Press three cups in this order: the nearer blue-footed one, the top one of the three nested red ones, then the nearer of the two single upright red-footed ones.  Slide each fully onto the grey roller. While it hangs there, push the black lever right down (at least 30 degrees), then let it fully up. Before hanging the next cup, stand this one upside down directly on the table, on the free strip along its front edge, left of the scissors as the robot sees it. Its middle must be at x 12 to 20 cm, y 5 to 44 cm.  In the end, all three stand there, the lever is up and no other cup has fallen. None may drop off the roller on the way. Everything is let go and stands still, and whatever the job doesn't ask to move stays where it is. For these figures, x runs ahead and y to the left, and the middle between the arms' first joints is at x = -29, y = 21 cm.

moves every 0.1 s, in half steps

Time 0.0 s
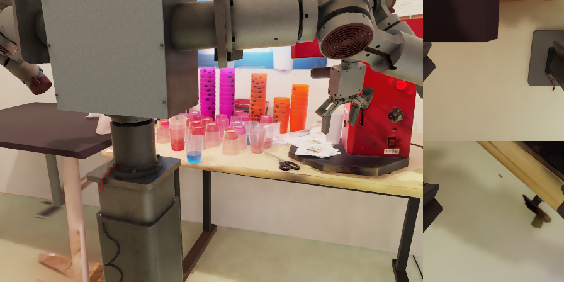C518 R593567483508595530593483532082e625524432 L373569559498600497594501466082e330522550

R496500501e500500500
R486506507501496504500e498504501
R472510517501492508500e496510499
R457514522502492512500e492512503
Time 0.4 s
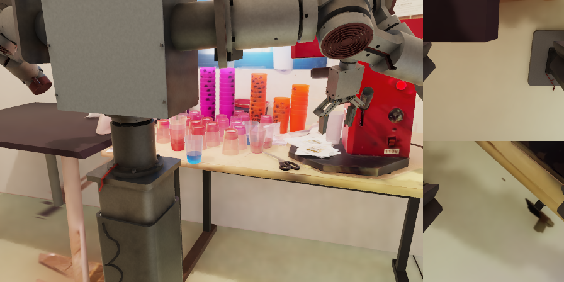C518 R590567486504595531593485534082e625525432 L373569559498600497594501466082e330522550

R445516531503488514500e491514505
R434518535504486516500e489518506
R423520541505486519500e487522505
R414520544506484523500e484524504
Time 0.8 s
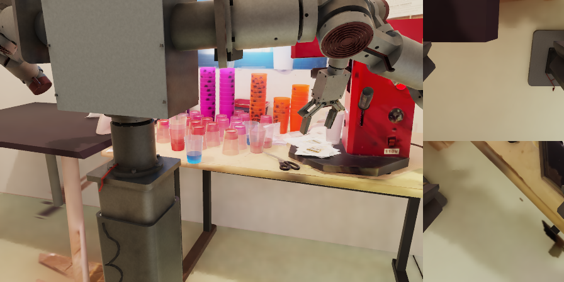C518 R576571494489593535590495543082e622529433 L373569559498600497594501466082e330522550

R406520545507484525500e482528502
R398520548509484524500e480528503
R393520552510484526500e478530504
R391516552512484528500e477532500
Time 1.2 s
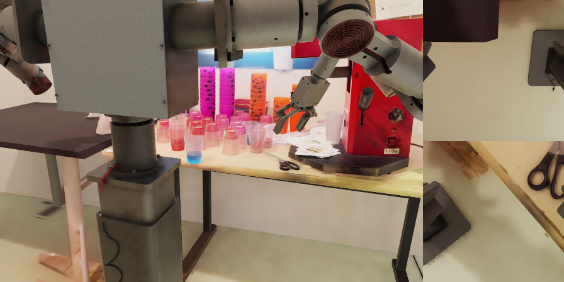C518 R556574505468587539585507553082e618535433 L373569559498600497594501466082e330522550

R389516551513486529500e473534497
R391514550513490529500e471534498
R393512552514492527500e470534498
R395512551516492526500e469536496
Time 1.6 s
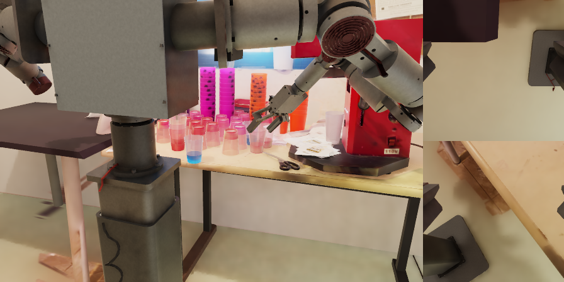C518 R537576515452576544579516560082e614541433 L373569559498600497594501466082e330522550

R399512549518494525500e468536493
R404514547518498525500e466536489
R412514545517500524500e465534487
R417514541518502521500e464532488
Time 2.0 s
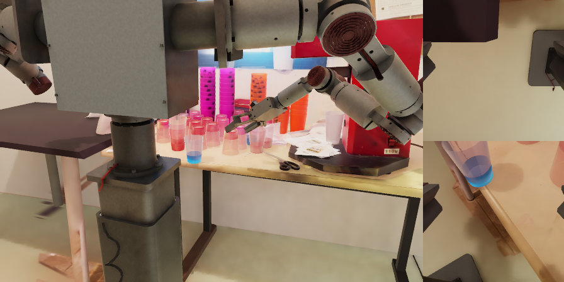C518 R516579527438557554574520564082e606548431 L373569559498600497594501466082e330522550

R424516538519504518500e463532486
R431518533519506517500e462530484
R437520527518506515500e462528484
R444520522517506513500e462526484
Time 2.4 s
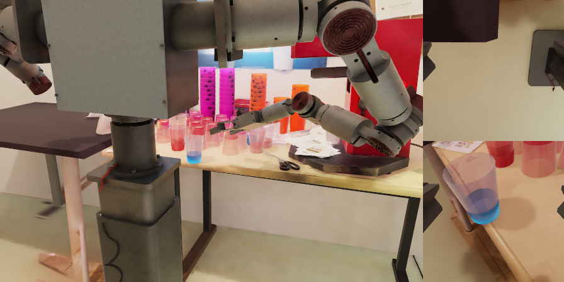C518 R504582535435541564575518564082e599554428 L373569559498600497594501466082e330522550

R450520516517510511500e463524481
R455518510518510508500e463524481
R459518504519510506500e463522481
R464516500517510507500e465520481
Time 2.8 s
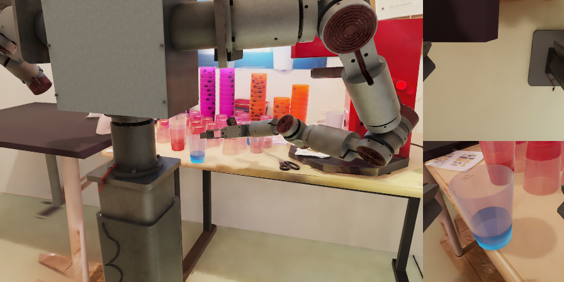C518 R496586538439528574578512561082e592559424 L373569559498600497594501466082e330522550

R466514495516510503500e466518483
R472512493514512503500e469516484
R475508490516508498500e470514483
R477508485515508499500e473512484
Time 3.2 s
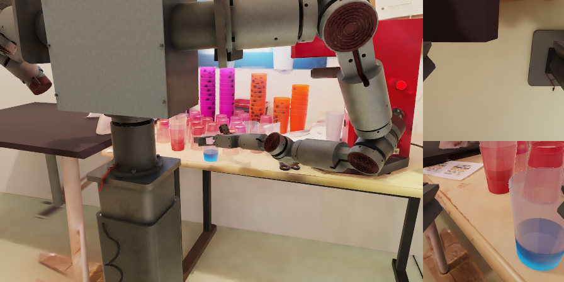C518 R491588537444519581583505556082e586562420 L373569559498600497594501466082e330522550

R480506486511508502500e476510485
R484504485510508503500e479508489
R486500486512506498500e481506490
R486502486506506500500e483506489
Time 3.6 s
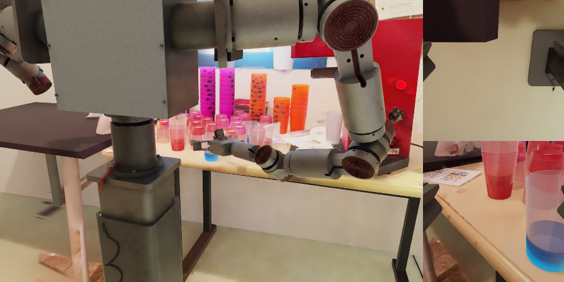C518 R489588535449513585586500552082e582563418 L373569559498600497594501466082e330522550

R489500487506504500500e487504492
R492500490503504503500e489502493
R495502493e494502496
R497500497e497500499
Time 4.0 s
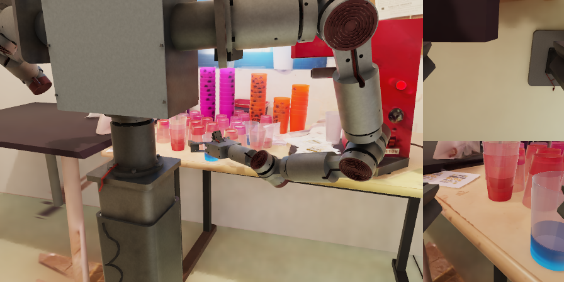C518 R488588533451510586587500550082e580564417 L373569559498600497594501466082e330522550

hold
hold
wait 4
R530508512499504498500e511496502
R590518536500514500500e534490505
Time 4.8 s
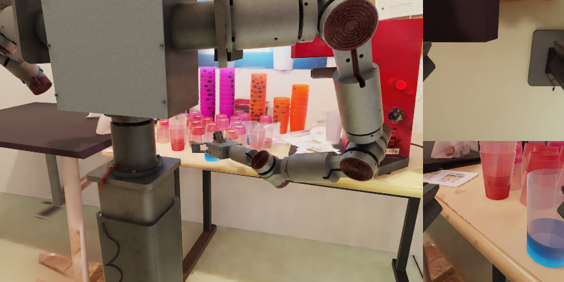C518 R492589535453511587588501548082e581563417 L373569559498600497594501466082e330522550

R606518540502518499500e538488505
R559508523503508497500e520494503
R515500505
hold
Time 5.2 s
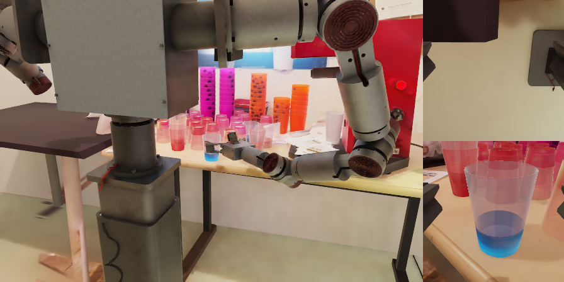C518 R503591539458510590591499542082e585562418 L373569559498600497594501466082e330522550

hold
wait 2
R495504510
R493508522
R489506528
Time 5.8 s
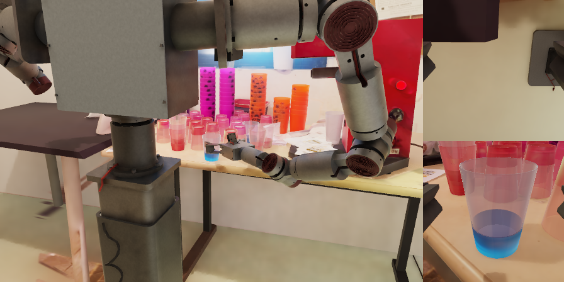C518 R502592542458510590591499542082e584562420 L373569559498600497594501466082e330522550

R492502520
R490500519
R489502523
R486500526
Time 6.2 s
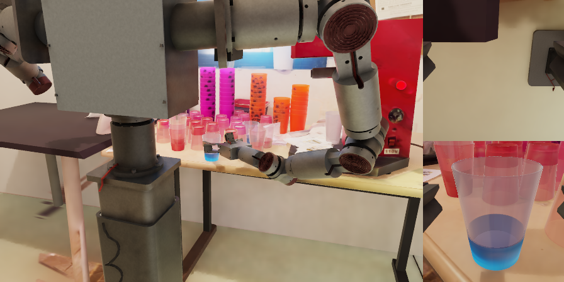C518 R501593546458510590591499542082e582563424 L373569559498600497594501466082e330522550

R486498526e478504516
R484498527e476504517
R486502526
R485500524
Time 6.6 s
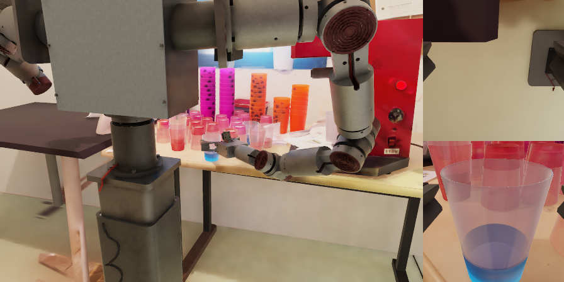C518 R498593551458510590591499542082e578563428 L373569559498600497594501466082e330522550

R490498519
R495498508500500500494
R499498503500500500494
R499500498500500500489
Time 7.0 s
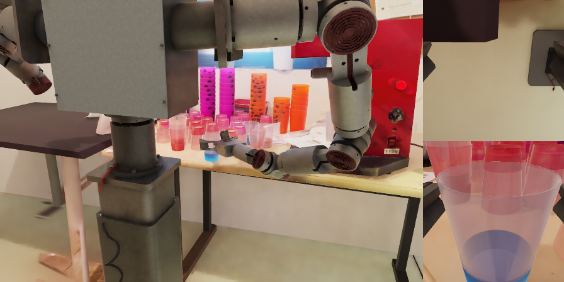C518 R497593553458510590591499542078e577563430 L373569559498600497594501466082e330522550

R500500500500500500489
R500500500500500500489
R500500500500500500489
R500500500500500500494
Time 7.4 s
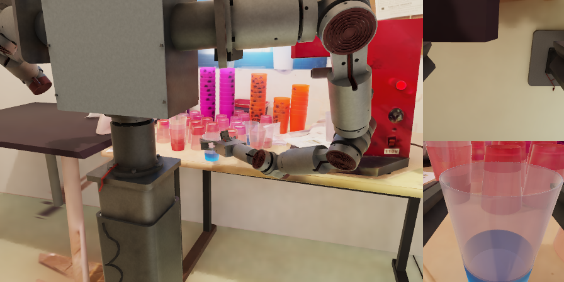C518 R497593553458510590591499542071e577563430 L373569559498600497594501466082e330522550

R500500500500500500494
R502488495500500500494
R505478490500500500504
R506478487
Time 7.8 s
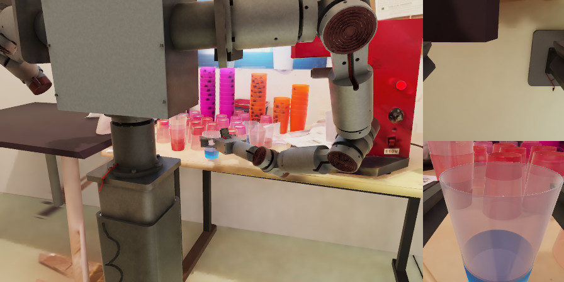C518 R497590552458510590590499543071e578563427 L373569559498600497594501466082e330522550

R507478489
R507478489
R507478489
R506476487
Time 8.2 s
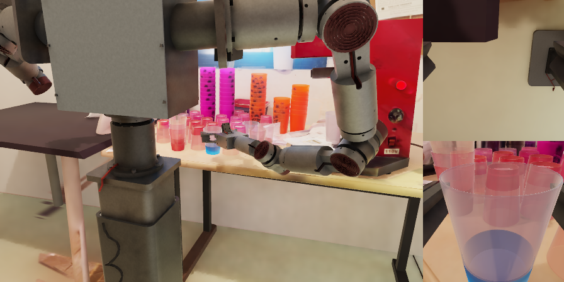C518 R498585550458510590591499542071e578564423 L373569559498600497594501466082e330522550

R506478487
R504490492
hold
hold
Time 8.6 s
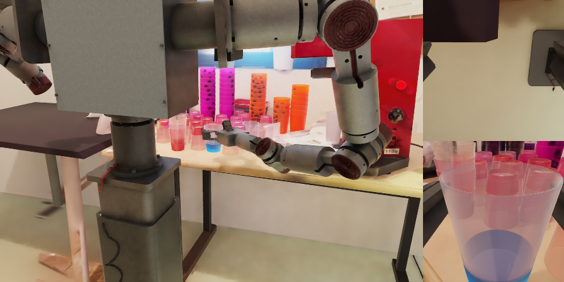C518 R499582549458510590591499542071e577564420 L373569559498600497594501466082e330522550

hold
R508492504501504502500e494502494
R531470510505510507500e489502483
R566444517508520516500e487502469
R603424520514528516500e482502456
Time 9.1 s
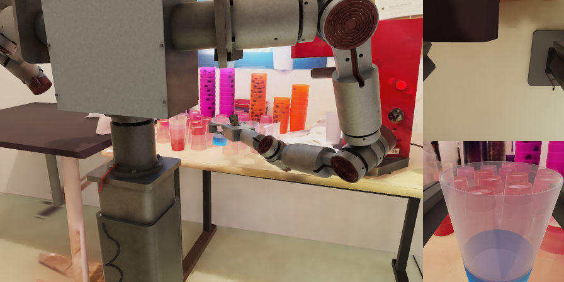C518 R509574551467503594594504533071e575564415 L373569559498600497594501466082e330522550

R637414514518534519500e478500446
R667410503520540514500e478496440
R687412487523542511500e477494436
R695418470522542509500e477490436
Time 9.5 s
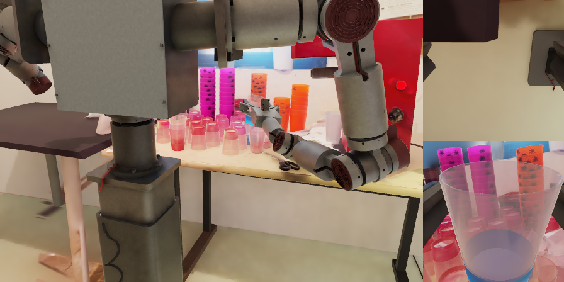C518 R545554552496485599599513506071e571563404 L373569559498600497594501466082e330522550

R688428455521540499500e480488439
R670440447518534496500e485486446
R640452445514528491500e487486454
R602466452509520490500e489488464
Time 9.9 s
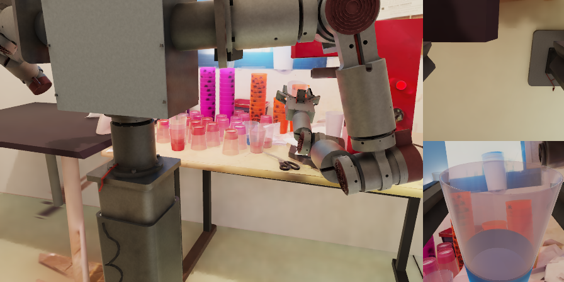C518 R577541542517472595598510485071e568561394 L373569559498600497594501466082e330522550

R557480471504512494500e494492477
R521494488e498496490
R504500499
hold
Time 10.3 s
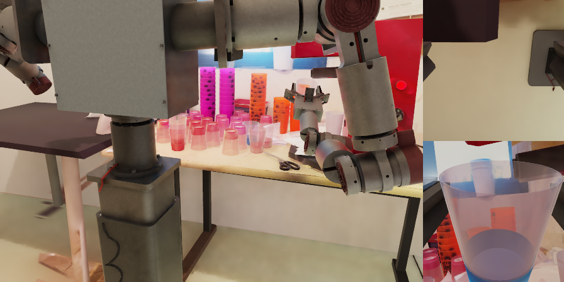C518 R582540539520471593598509482071e568560392 L373569559498600497594501466082e330522550

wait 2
R498498501501498504500e505500502
R493494509505492515500e512502510
R487490522510486528500e519506523
R482486532512482540500e526508535
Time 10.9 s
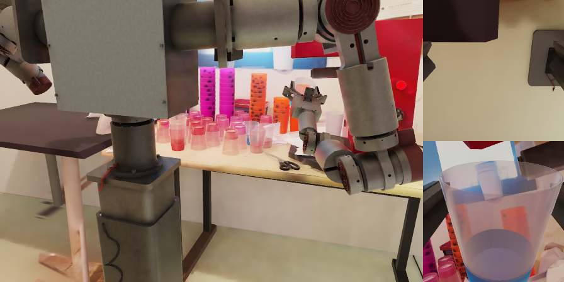C518 R580539542518469593596525489071e570561395 L373569559498600497594501466082e330522550

R481482541516476550500e532508546
R485480546516472556500e537508555
R491480550515472558500e543504559
R498482552516474560500e545502565
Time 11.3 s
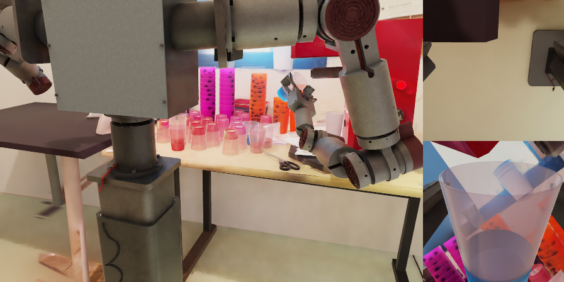C518 R577536551514466593576564512071e577562405 L373569559498600497594501466082e330522550

R507482555514474561500e545498566
R518482555513476559500e545494565
R527484552512480555500e543490561
R534484547510482550500e539486554
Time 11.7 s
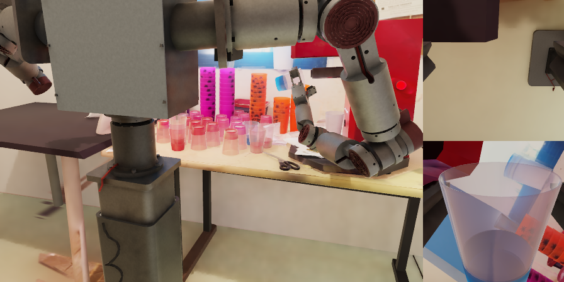C518 R581534562514464592538588529071e586561418 L373569559498600497594501466082e330522550

R538484541509486542500e536486546
R538486533508490533500e529486538
R532488524505492526500e521488529
R521490516503496514500e514492516
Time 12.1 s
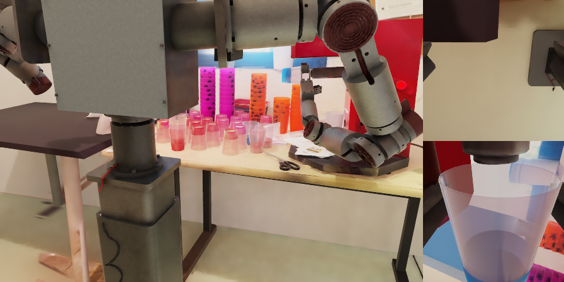C518 R588531568515463592515593535071e591558424 L373569559498600497594501466082e330522550

R508496505e505496509
hold
hold
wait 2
R514500497
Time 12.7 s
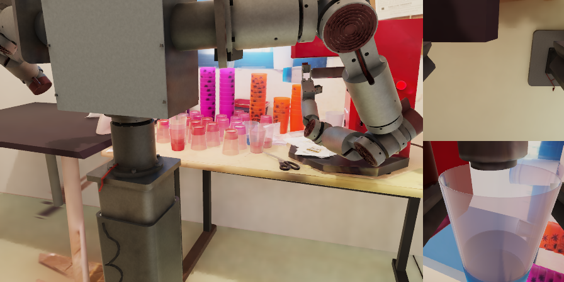C518 R588531568515463592514593535071e592558425 L373569559498600497594501466082e330522550

R523498494501500502500
R530498494
R530500494
R529500492500502500500
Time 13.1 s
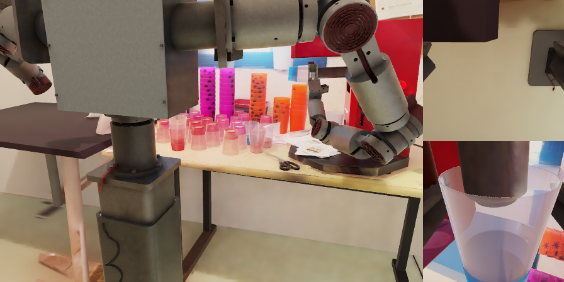C518 R593530567516463591513593536071e595556424 L373569559498600497594501466082e330522550

R529500492
R527500492
R527500492501502502500
R527500492501502504500
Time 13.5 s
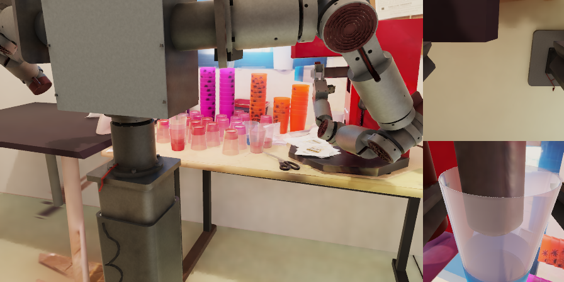C518 R599530565517462591512593536071e598555422 L373569559498600497594501466082e330522550

R526502490501500504500
R528500490501500504500
R526500490
R523502492499500503500
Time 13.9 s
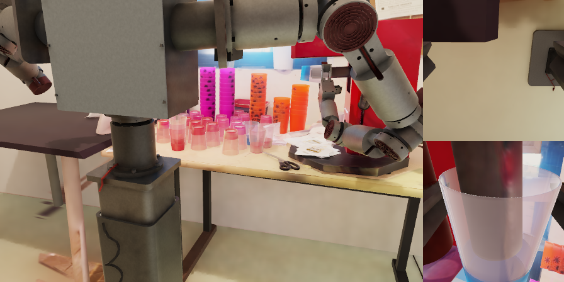C518 R605530563518462591510593537071e601554421 L373569559498600497594501466082e330522550

R521502492499500504500
R513502495
R512500498
R516500496
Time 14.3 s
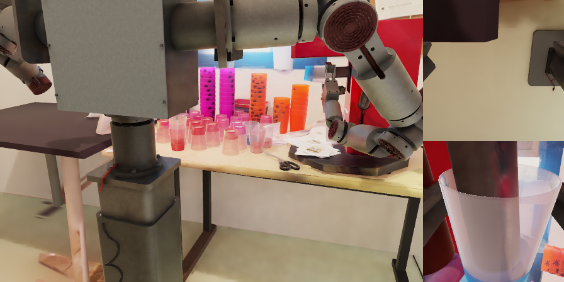C518 R608530562519463591508593537071e603553420 L373569559498600497594501466082e330522550

R515500495
R513500495
R509500497
R504500499500500500514
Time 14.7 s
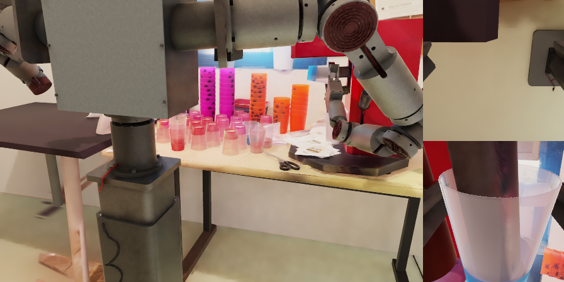C518 R610530562519463591508593537071e604552419 L373569559498600497594501466082e330522550

R502500499500500500512
R500500500500500500509
hold
hold
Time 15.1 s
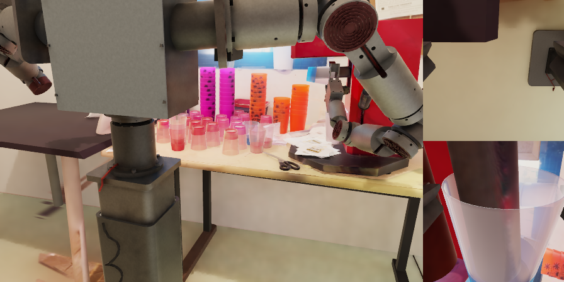C518 R610530562519462591508593537081e604552419 L373569559498600497594501466082e330522550

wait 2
R501502496
R499504492
R499504492
R497504492
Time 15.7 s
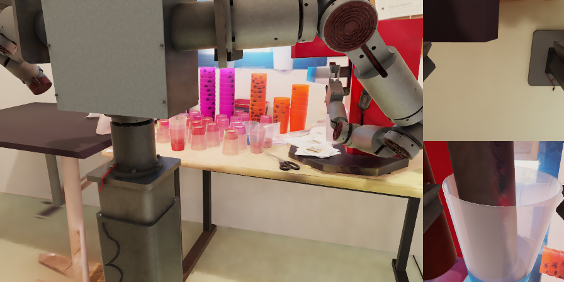C518 R610531560519463591508593537081e604552418 L373569559498600497594501466082e330522550

R498502494
R500504494
R500502494
R498502494
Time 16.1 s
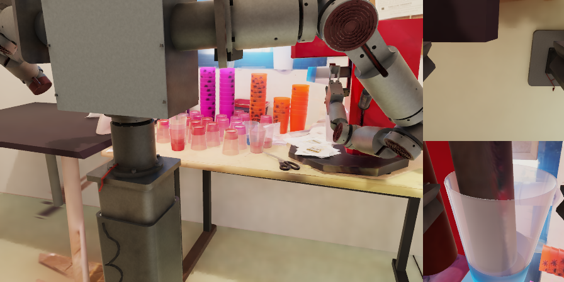C518 R610532559519463591508593536081e604552417 L373569559498600497594501466082e330522550

R499502496
R501504496
R501502496
R498502494
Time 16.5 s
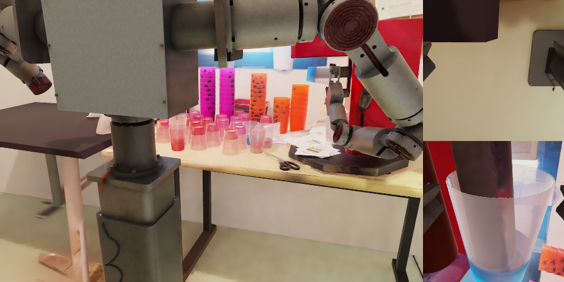C518 R610532558519463591508593536081e604552416 L373569559498600497594501466082e330522550

R498502494
R501502496
R501502496
R499502496
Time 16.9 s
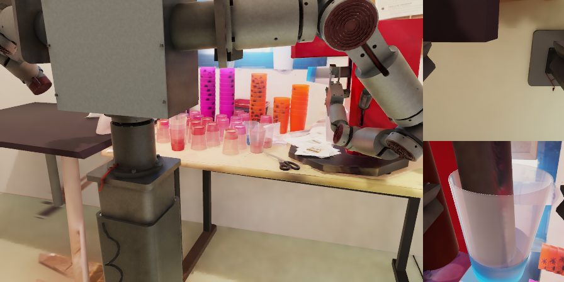C518 R609532557519463591508593536081e604552415 L373569559498600497594501466082e330522550

R499502496
R501502496
hold
hold
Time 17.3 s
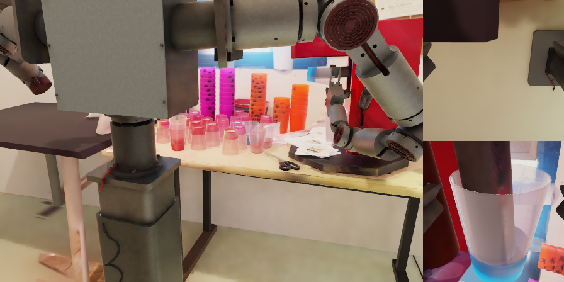C518 R609533557519463591508593536081e604552414 L373569559498600497594501466082e330522550

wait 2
R498504494499502496500e498500494
R492514477497504491500e494502479
R487526452494508483500e491502457
R483536430491512476500e487500435
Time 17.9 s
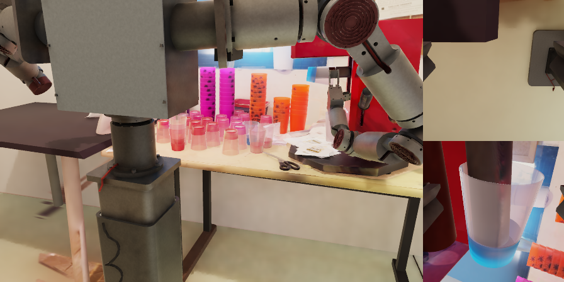C518 R608535550520463591519592533081e603551408 L373569559498600497594501466082e330522550

R482540411489514470500e483496417
R483538395488516466500e480488403
R486534384484520461500e478478393
R488524379483522459500e475468390
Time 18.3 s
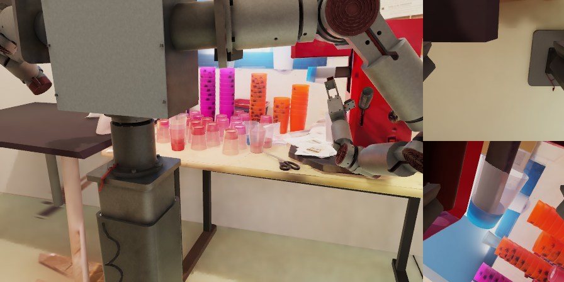C518 R604541528522466591549585520081e599548389 L373569559498600497594501466082e330522550

R490514378483522459500e476458392
R494502383484522457500e476450398
R495492393485520459500e477444408
R496488408484518463500e480444420
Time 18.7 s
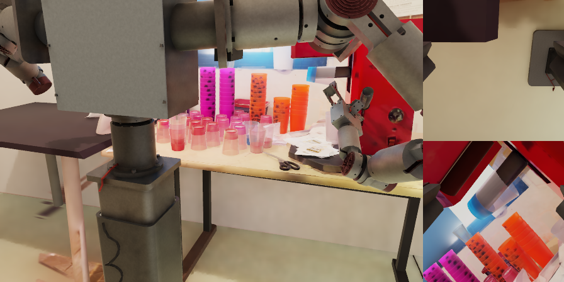C518 R602539506525467591575566503081e594539370 L373569559498600497594501466082e330522550

R496486425487514471500e483448436
R497488446490510478500e486458454
R499492468493506486500e492474473
R502498487498502494500e497490491
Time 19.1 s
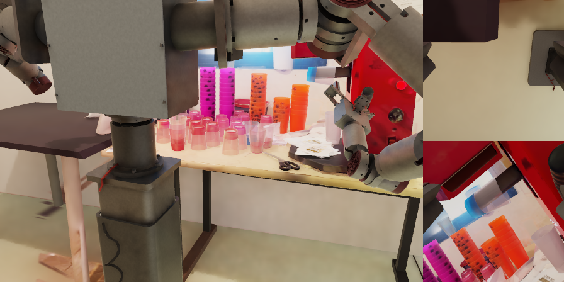C518 R602537497527469591584554494081e592532362 L373569559498600497594501466082e330522550

R501502496
hold
hold
hold
R510492503496504489494
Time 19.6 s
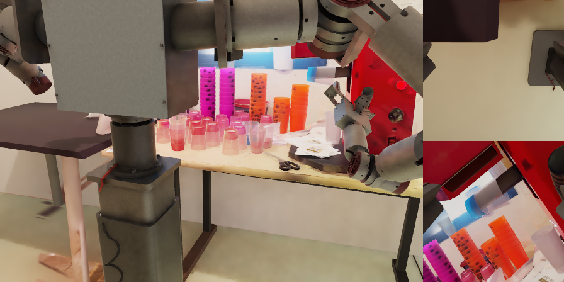C518 R602537496526469591584554494081e592532362 L373569559498600497594501466082e330522550

R518486504490508478494
R516490503492506484489
R516490503492506484489
R521486505490506478489
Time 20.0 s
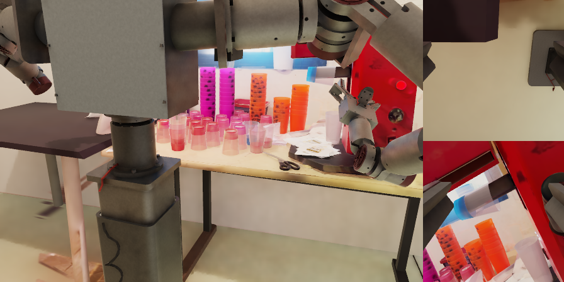C518 R606534497527470592591539486067e592529360 L373569559498600497594501466082e330522550

R516490503492504484489
R516488503493506481489
R518486504492508477489
R516490503492506484489
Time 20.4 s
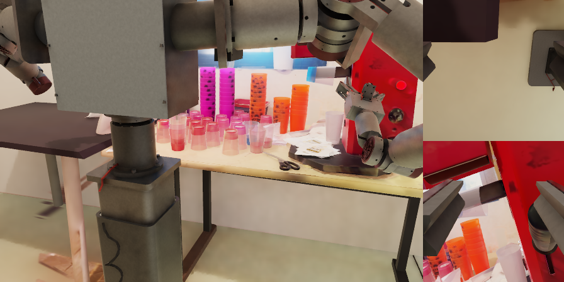C518 R610531498527472592595524479052e593527359 L373569559498600497594501466082e330522550

R516490503492506484489
R521486505490506478489
R517490505492504484489
R514498510494502489489
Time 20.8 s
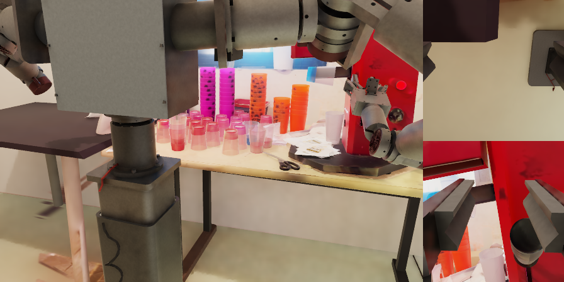C518 R613529499527474593596511475037e594525359 L373569559498600497594501466082e330522550

R518504515497502491489
R519504518497504491489
R520504520497504491489
R522504520497502492489
